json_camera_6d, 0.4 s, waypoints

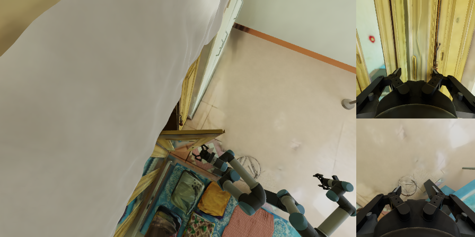R 1383 621 1489, 2 23 97, 34 91 -22, 85. L 149 265 1303, -84 -52 14, 54 -81 22, 85. Camera 1927, 0 -26 -97
{"right": {"position": [1.383, 0.621, 1.489], "rotation": [0.939, -0.337, 0.062, 0.342, 0.913, -0.222], "gripper": 0.085}, "left": {"position": [0.149, 0.265, 1.303], "rotation": [0.000, -0.266, -0.964, 0.537, -0.813, 0.224], "gripper": 0.085}}

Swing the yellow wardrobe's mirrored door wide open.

{"right": {"position": [1.383, 0.621, 1.489], "rotation": [0.939, -0.337, 0.062, 0.342, 0.913, -0.223], "gripper": 0.085}, "left": {"position": [0.135, 0.362, 1.277], "rotation": [-0.001, -0.266, -0.964, 0.799, -0.579, 0.160], "gripper": 0.085}}
